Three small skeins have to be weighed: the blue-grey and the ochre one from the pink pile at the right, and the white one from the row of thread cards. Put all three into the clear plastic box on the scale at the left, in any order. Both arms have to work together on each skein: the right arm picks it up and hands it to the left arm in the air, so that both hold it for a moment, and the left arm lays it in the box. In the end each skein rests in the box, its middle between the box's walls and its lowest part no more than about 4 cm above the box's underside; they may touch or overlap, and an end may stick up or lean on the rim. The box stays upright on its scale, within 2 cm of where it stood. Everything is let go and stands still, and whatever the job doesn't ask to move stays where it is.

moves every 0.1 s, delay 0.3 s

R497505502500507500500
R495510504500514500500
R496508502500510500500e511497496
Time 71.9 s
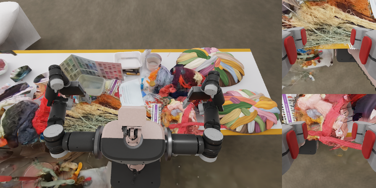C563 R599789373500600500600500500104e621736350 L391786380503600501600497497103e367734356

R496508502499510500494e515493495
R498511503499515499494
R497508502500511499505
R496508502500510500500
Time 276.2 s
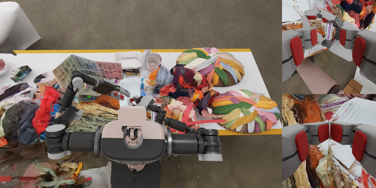C563 R479834405441564550565500576002e588782321 L474794394571571498571429498057e379755351

R500500500500500500506
hold
R501499499500500500540 L495498500500500500512
R502498499500500500537 L490495500500499500512
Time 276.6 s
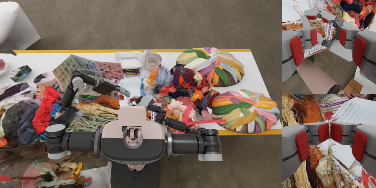C563 R479834405441564550565500576003e588782321 L474794394571571498571429498057e379755351

R502498499500500500514 L487494501
R501498498 L487494500
R501499498 L488494500
R502499499497501499508 L488495501500500501511
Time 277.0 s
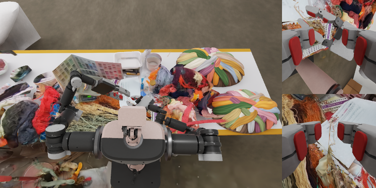C563 R479834405441564550565500576041e588782321 L472792394571570499570429498069e378755351

R503499499495501497508 L488495501500500501511
R502497500496501497500 L489495501
R501497500496501498500 L490495501
R501499499496501498500 L491495500
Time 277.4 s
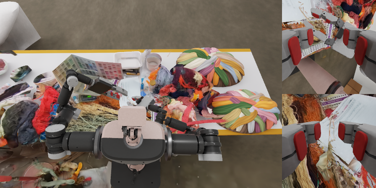C563 R481834404444567548565501576048e588781322 L466790395570571499571430498079e375753351

R501498500497501498500e488496504 L492496500
R500498500497501498500e489498501 L494497500
R500499499497501499508 L495498500500500500512
R500499499498501499507 L494498501500500500512
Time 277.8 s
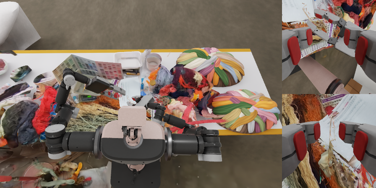C563 R481833403446572544566503575048e584779326 L462788395570571499571430498079e373751351

R501499500498501498500 L494498501
R500499500498501499500 L495497500
R500498500498501499500 L495497500
R501500499498500499500 L496498500
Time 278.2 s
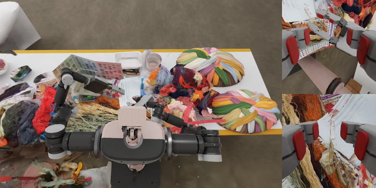C563 R481833403448574543567504574055e581778327 L460787395570571499571430498091e372751351

R500499500498500499500 L497499500
L497499500
R500498500499501500500 L497498500
R501499500498501499500 L497498501
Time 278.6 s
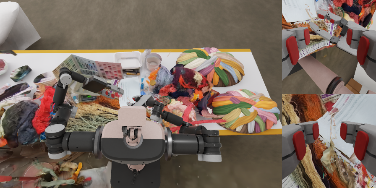C563 R481833403450576541568505573055e580777329 L458786395570571499571430498091e371750351

L497499501
R500499500 L497499500
R501500499 L498499500
R501500499498500499500 L498499500
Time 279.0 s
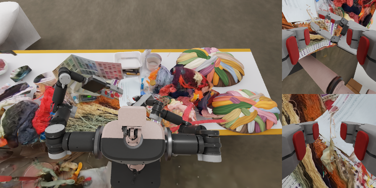C563 R482833403451578540568506573055e578775330 L457786395570571499571430498091e370749351

L498499500
R501499500499501499500 L498499500
L498499500
R500500500498500499500 L497499500
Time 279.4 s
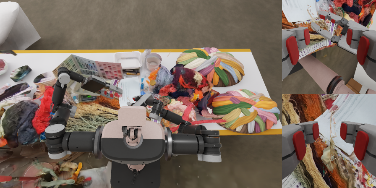C563 R482833402451578539568507573055e578775330 L456785395570571499571430498091e370749351

L497499500
R501499500499501499500 L498499500
hold
hold
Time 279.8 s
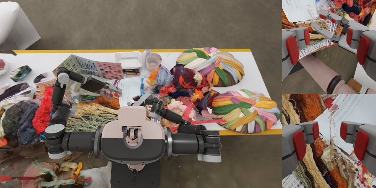C563 R482833403452579538569507572055e577774331 L455785395570571499571430498091e369749351

hold
hold
hold
hold
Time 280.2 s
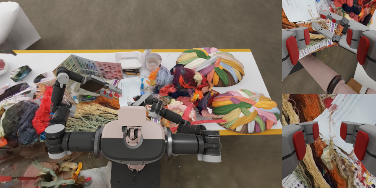C563 R482833403453580538569507572055e576774332 L455785395570571499571430498091e369749351

hold
R503504497500501501500
R507509495500501502500
R508512493500502502500
R508512494500502502500
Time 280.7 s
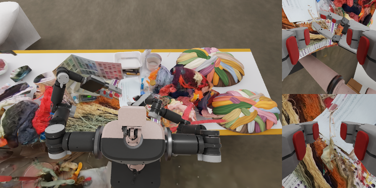C563 R483833402453580538570507571055e577774331 L455785395570571499571430498091e369749351

R507510494500501502500
R507510494500502502500
R507511494500502502500
R507511494500502502500
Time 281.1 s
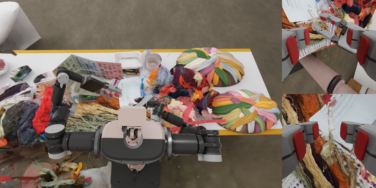C563 R486837400452578539571509570055e581778326 L455785395570571499571430498091e369749351

R507510495500502502500
R506509495500501502500
R502509498e502506488
R500509500e498503492
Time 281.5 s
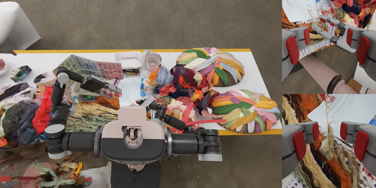C563 R488841398450576541573511567055e585782321 L455785395570571499571430498091e369749351

R498507501
R499506501500501500500
R499506501
R498506500
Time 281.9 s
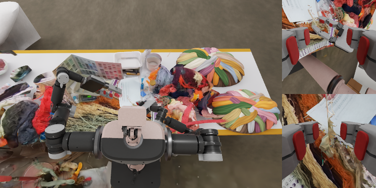C563 R489844397449576541573512567055e586783318 L455785395570571499571430498091e369749351

R499503501
R499503501500500501494
R499503502500500501494
R499503501
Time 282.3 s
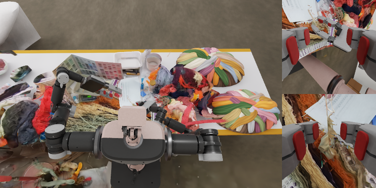C563 R488847398450576542573512567055e585784317 L455785395570571499571430498091e369749351

R498503501
R498503501
R499502501
R499502501
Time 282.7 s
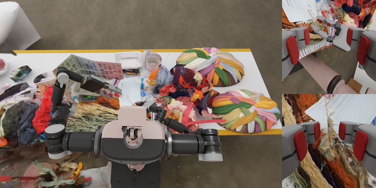C563 R487848398449575542573513567049e585784317 L455785395570571499571430498091e369749351

R499502501
R499502501
R499501501
R499502501
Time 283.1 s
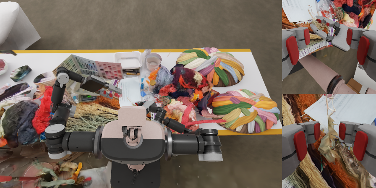C563 R487849398449575541573513567049e585784317 L455785395570571499571430498091e369749351

R498502501
R499502501
R499501501
R499502501
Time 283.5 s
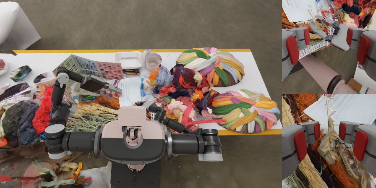C563 R486849399449575541573513567049e584783317 L455785395570571499571430498091e369749351

R499502501
hold
hold
hold
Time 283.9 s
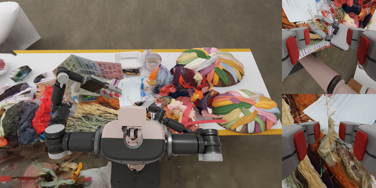C563 R486850399449575541573513567049e584783317 L455785395570571499571430498091e369749351

hold
R499499502501500500482
R499497504502500499482
R500498503501500499485
R500500501500500500489
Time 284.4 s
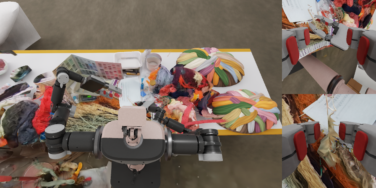C563 R486850399449575542573513567040e584783317 L455785395570571499571430498091e369749351

hold
hold
hold
hold
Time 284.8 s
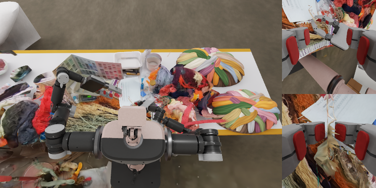C563 R486849401450575543574511567016e583783318 L455785395570571499571430498091e369749351

hold
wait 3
R499500500500500500492
R499500500500500500492
hold
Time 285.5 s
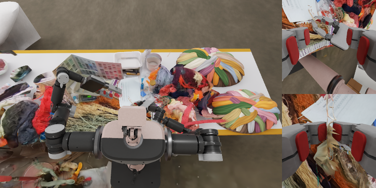C563 R486849401450575543574511567016e583783318 L455785395570571499571430498091e369749351

R500499500500500500508
hold
R500500500500500500505
hold
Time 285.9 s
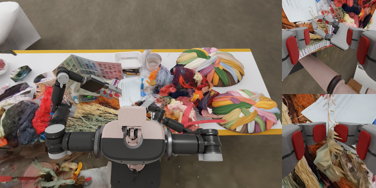C563 R486850401450575543574511567007e583783318 L455785395570571499571430498091e369749351

R500500500500500500505
hold
hold
hold
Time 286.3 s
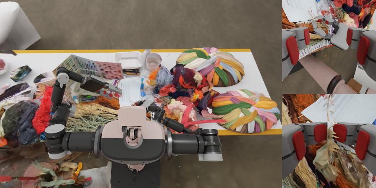C563 R486850401450575543574511567007e583783318 L455785395570571499571430498091e369749351

R501494499
R501488498
R501477499
R502470499
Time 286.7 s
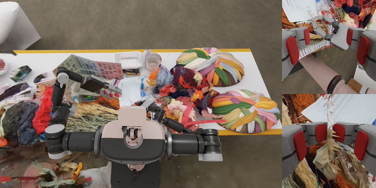C563 R486849401450575543574511566008e583783318 L455785395570571499571430498091e369749351

R501480501
R500494501
hold
hold
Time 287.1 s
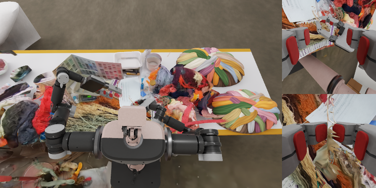C563 R487840401450575543574511567008e583782320 L455785395570571499571430498091e369749351

R497495501494503503500 L504503500
R495489502489505505500 L507507500
R496489505493504504500 L506506500
R495489504492504504500 L506505499
R495489503488505505500 L508507499
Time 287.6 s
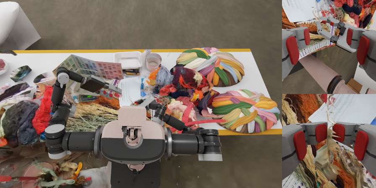C563 R486838400448577538575519563008e581780322 L456786395570571499571430498091e370749351

R496489504492504504500 L506506500
R496489504492504504500e501488517 L506505500
R496489503489505504500e501483522 L508507499
R498490505493504503500 L506506499
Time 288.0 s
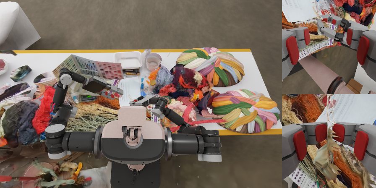C563 R484833402446577532577531556008e579776328 L458788395570571499571430498091e371751351

R496490504492504504500 L507506499
R494488503488505505500 L509507500
R496490504492504503500e503486516 L506505499
R497491503493503503500e505487515 L502502499
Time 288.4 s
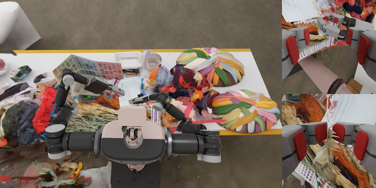C563 R483831402443578524578543545008e579771335 L461791395570571499571430498091e372753350

R498491503491504504500
R497490505491505504500
R496491503492504504500
R496492503493503503500
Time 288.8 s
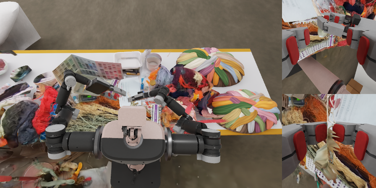C563 R481826404439578517578553534008e578766340 L463792394570571499571430498091e373753350

R497492503493503503500e504486512
R497492502494503503500e506487511
R500494503495503502500
R498495502495503502500
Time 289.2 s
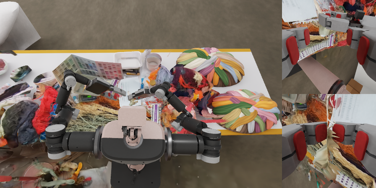C563 R479822404436576511576561523008e578761344 L463792394570571499571430498091e373754350

R498495502495502502500
R498495502495502502500
R498495502496502502500
R498496501497502502500e505492506
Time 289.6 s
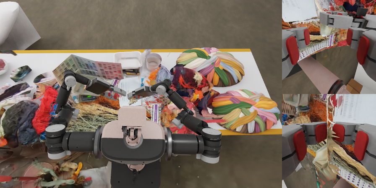C563 R479821405434575508575564515008e579757347 L463792394570571499571430498091e373754350

R499497501497501501500e506492506
R501499502498501500500
R499497502498501501500
R499497500497501501500
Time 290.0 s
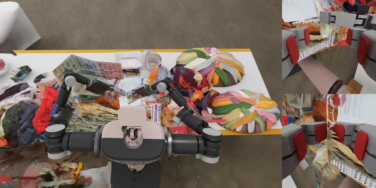C563 R478820405432573505574567509008e579754349 L463792394570571499571430498091e373754350

R499497501
R499497501498501501500
R499497501498501502500e505495504
R499498501498501501500e505494504
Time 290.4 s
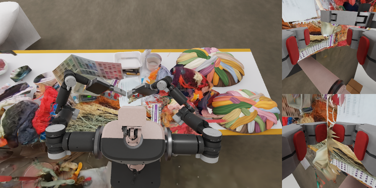C563 R478819406432573504573568507008e579751350 L463792394570571499571430498091e373754350

R501499501498501500500
R500498501498501501500
R499498501498501501500
R499497501498501501500
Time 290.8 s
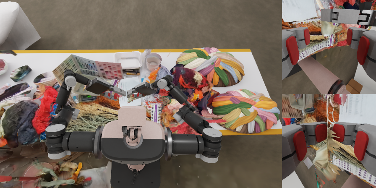C563 R477817406430572503572570503008e580749351 L463792394570571499571430498091e373754350

R498497500498501501500
R499498501
hold
hold
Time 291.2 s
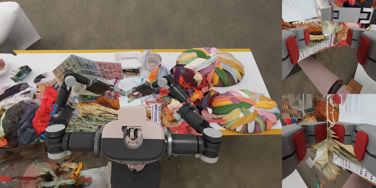C563 R478817406430571502571570500008e579748352 L463792394570571499571430498091e373754350

hold
hold
L505504500
L510507501
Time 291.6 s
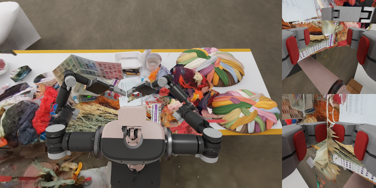C563 R478817406430571502571570499008e579747352 L463792394570571499571430498091e374754350

L511509501500500499500
L511509501
L511509500
L511509500
L511509500
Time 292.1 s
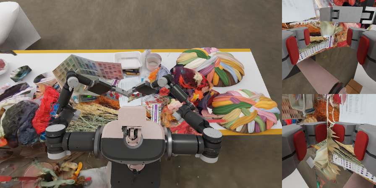C563 R477817406430571502571570499008e579747352 L466795395571571499571429498091e375755350

L509508500
L509508500
L510509500
L510509500
